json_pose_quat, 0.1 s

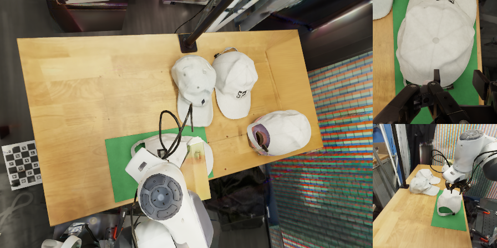R 376 62 170, 11 -31 -94, -95 -30 -1, 45. Camera 383 292 886, 19 -35 -92, 15 -91 38
{"arm": {"position": [0.376, 0.062, 0.170], "rotation": [0.094, 0.795, -0.583, 0.138], "gripper": 0.045}}

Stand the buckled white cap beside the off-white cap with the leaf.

{"arm": {"position": [0.400, 0.037, 0.171], "rotation": [0.055, 0.787, -0.609, 0.085], "gripper": 0.050}}
